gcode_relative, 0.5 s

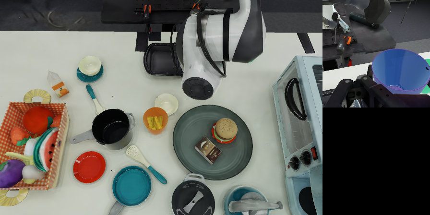R 408 148 162, -85 35 -40, 34 94 9, 76. Camera 972 -54 749, -45 0 -89, 1 100 0

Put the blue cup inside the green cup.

G91 G1 X0.2 Y0.4 Z-0.3 A0.2 B0.1 C0.0 S35.4
